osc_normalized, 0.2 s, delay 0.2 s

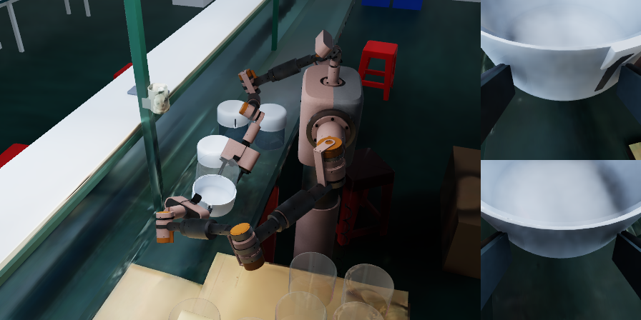R 382 96 205, 39 61 -69, 91 -37 18, 70. L 452 267 199, -22 -82 -53, -92 36 -18, 70. Camera 108 1615 1360, 12 -82 -56, -99 -14 0

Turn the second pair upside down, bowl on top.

[-0.001, 0.002, 0.068, -0.030, -0.134, 0.001, -0.69, -0.002, -0.004, 0.069, -0.080, -0.118, -0.010, -0.69]
